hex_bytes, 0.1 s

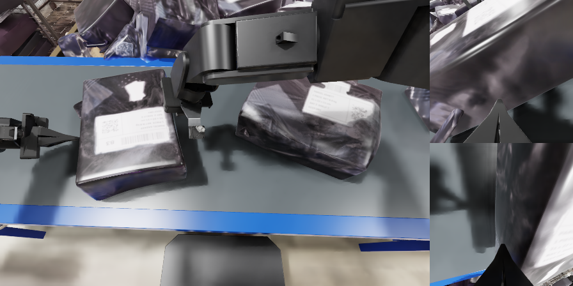R -96 371 305, -41 90 15, -88 -36 -30, 0. L -357 405 251, 89 41 20, -1 45 -89, 0. Base. Camera 469, -1 87 50, 100 1 0

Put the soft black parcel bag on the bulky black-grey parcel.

7BE7647BD866818857FFF8117E877F8027BA7B6FFF800800800
